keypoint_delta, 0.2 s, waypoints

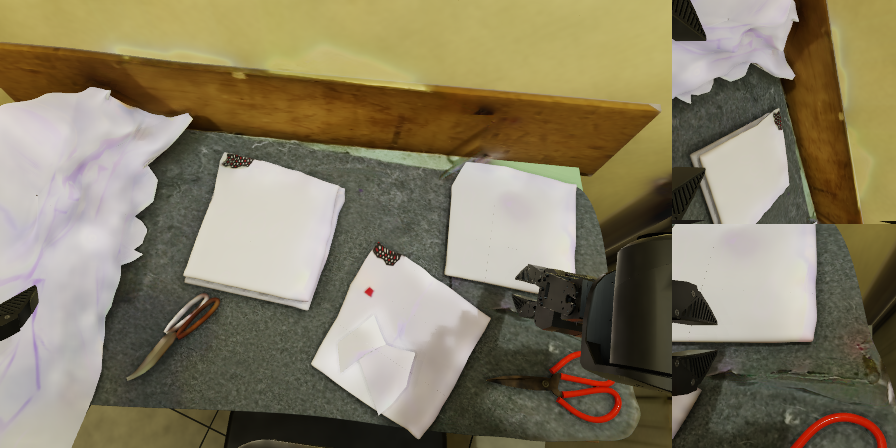R 313 675 162, 7 94 35, -19 35 -92, 24. L -416 520 157, 40 60 69, 86 0 -51, 108. Camera 758, 0 92 38, 100 0 0

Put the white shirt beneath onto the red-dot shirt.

R501511503500499505498502496
